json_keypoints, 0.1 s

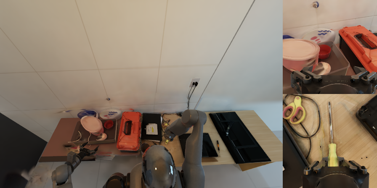R 399 -231 24, 14 -10 -98, -62 -78 -1, 24. L 302 461 273, 78 -30 -55, -36 -93 0, 103. Camera -75 68 1272, 68 -3 -73, -5 -100 -1
{"right": {"points": [382.1, -218.9, 142.1, 412.9, -213.8, 24.2, 385.4, -248.4, 23.8]}, "left": {"points": [208.4, 496.9, 339.9, 279.4, 403.6, 273.3, 323.9, 518.5, 273.7]}}

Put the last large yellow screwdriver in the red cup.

{"right": {"points": [381.2, -219.0, 153.9, 404.4, -223.4, 35.8, 391.9, -239.0, 35.6]}}
